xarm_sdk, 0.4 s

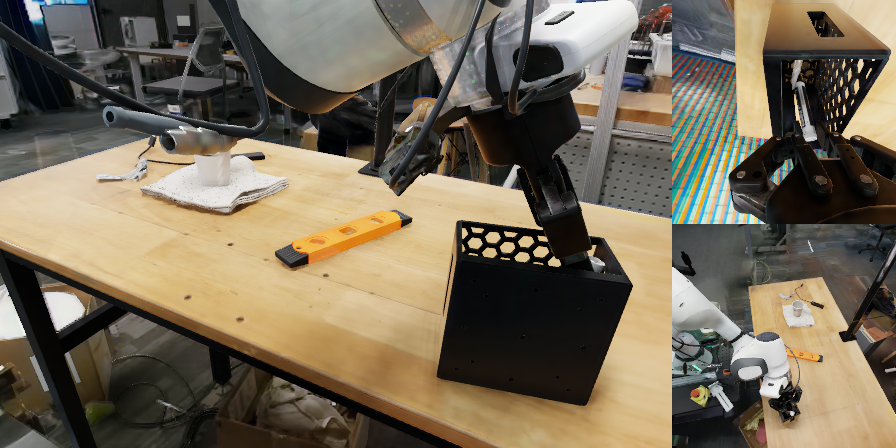R 467 -389 124, 13 -48 -87, 96 27 0, 26. Camera 66 -368 327, 78 43 -45, 49 -87 3
arm.set_servo_cartesian([467.4, -388.6, 123.6, 180.0, 30.0, 105.5])
arm.set_gripper_position(248)

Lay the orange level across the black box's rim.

arm.set_servo_cartesian([469.7, -365.0, 197.3, 180.5, 28.6, 107.9])
arm.set_gripper_position(620)
